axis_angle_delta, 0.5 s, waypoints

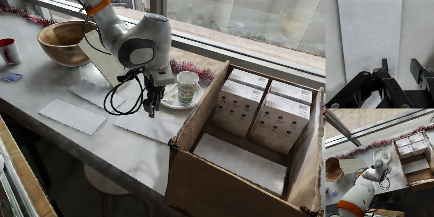R 530 -94 39, -5 -1 -100, 92 39 -5, 40. Camera 134 -542 603, 52 53 -68, 73 -69 2

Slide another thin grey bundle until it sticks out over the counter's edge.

position: 0.0 -0.1 -2.8; rotation: -0.88 0.38 -0.28 0.7; gripper: 4.0
